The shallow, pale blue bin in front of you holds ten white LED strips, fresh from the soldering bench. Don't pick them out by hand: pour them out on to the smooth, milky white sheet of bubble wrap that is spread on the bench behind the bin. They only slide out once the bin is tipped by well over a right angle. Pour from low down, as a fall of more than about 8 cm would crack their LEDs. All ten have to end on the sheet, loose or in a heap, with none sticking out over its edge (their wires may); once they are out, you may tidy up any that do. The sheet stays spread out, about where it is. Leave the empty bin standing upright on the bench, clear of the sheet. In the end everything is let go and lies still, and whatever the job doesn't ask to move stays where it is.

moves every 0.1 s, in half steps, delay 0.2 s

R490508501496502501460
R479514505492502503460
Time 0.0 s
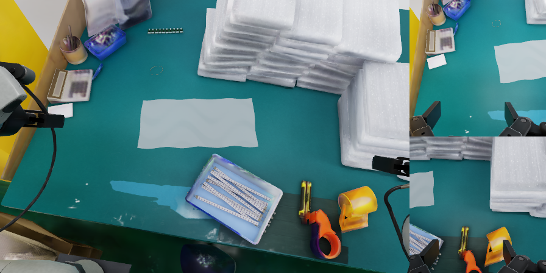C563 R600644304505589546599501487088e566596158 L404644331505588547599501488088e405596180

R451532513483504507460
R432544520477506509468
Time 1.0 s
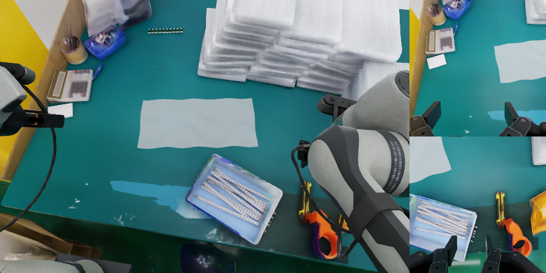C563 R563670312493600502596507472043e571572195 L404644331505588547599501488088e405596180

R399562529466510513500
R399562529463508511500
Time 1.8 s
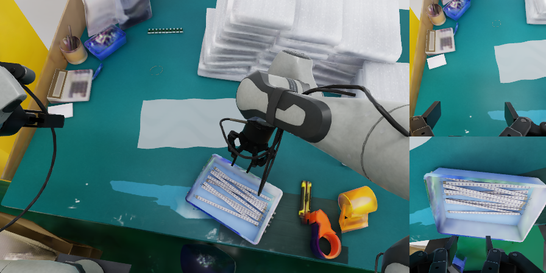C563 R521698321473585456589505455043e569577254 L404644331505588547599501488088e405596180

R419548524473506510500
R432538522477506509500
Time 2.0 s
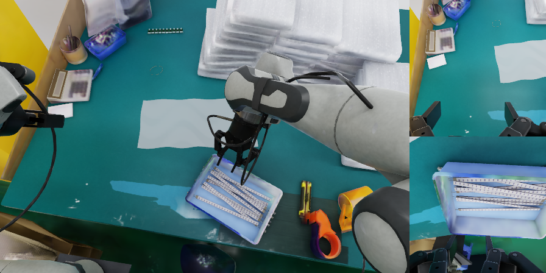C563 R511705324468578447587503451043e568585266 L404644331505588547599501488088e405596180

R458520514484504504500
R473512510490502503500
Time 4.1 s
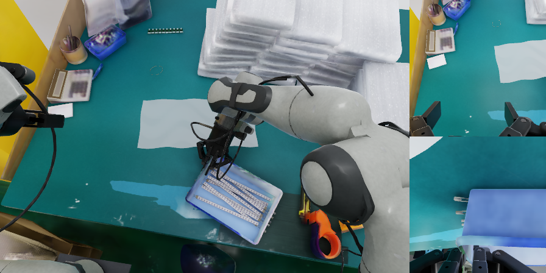C563 R497729328462567436586500448009e563607287 L404644331505588547599501488088e405596180

R502500498500500500494
R500492498500500500494
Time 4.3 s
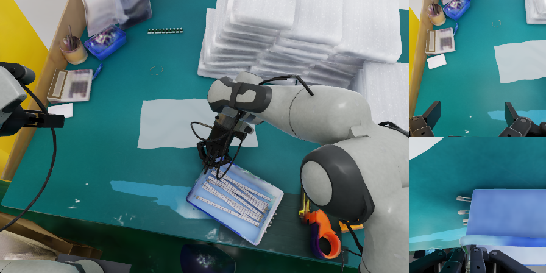C563 R497729328461567436586500448005e563607287 L404644331505588547599501488088e405596180

R500482500
R500462500
R500446500
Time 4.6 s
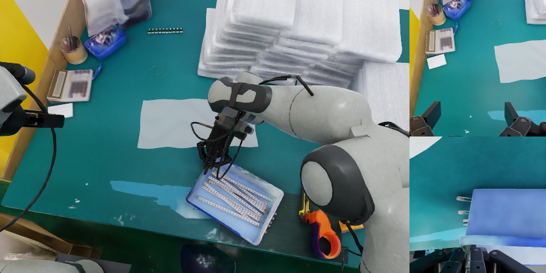C563 R497728328462567436586500448005e563607287 L404644331505588547599501488088e405596180

R500448498
R500458498
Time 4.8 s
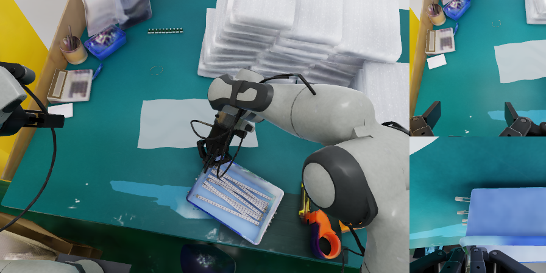C563 R497724328462567436586500449006e563605286 L404644331505588547599501488088e405596180

R500480498
R498490498
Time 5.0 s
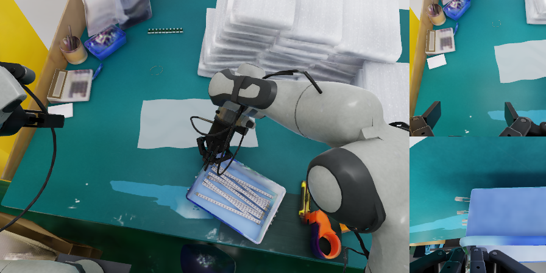C563 R497719328462567436586500449006e564602284 L404644331505588547599501488088e405596180

R498496498
R498496500
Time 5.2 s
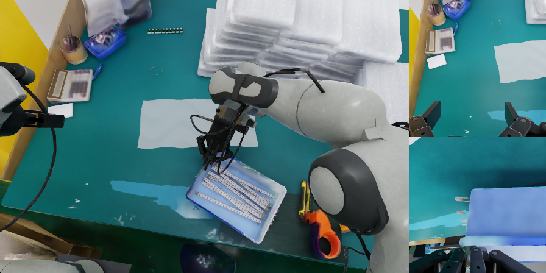C563 R497718328462567436586500449006e564601283 L404644331505588547599501488088e405596180

R498496500
R498496500
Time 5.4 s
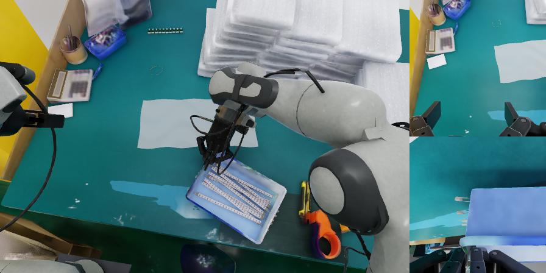C563 R497718327462567436586500448005e564601283 L404644331505588547599501488088e405596180

hold
hold
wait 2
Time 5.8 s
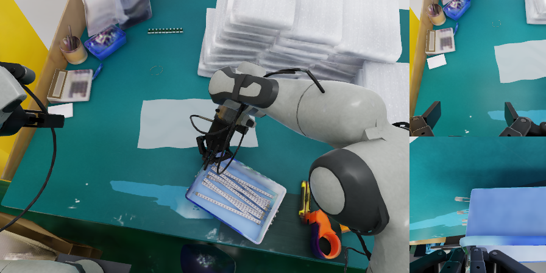C563 R497718328461567436586500448005e564601283 L404644331505588547599501488088e405596180

hold
R500494502504500497494
R501488504509500493494
R498476510520498485494
R494466515527494480494
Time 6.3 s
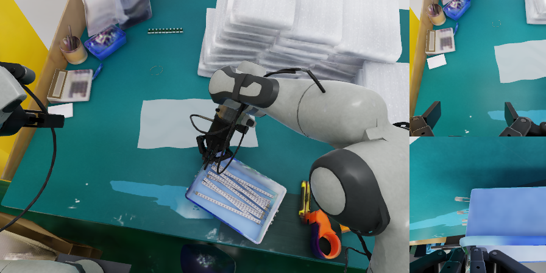C563 R497717328462568437585500448005e564600282 L404644331505588547599501488088e405596180

R483458533535492477494
R476458546539490474494
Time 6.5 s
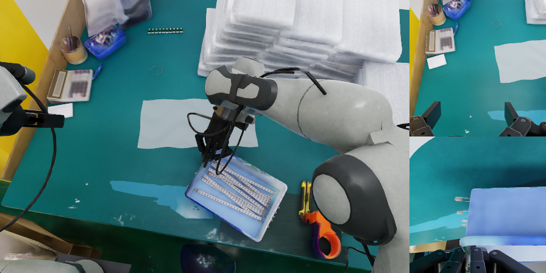C563 R496713330468577445586499450005e562595277 L404644331505588547599501488088e405596180

R467464562541486476494
R459466567539484476494
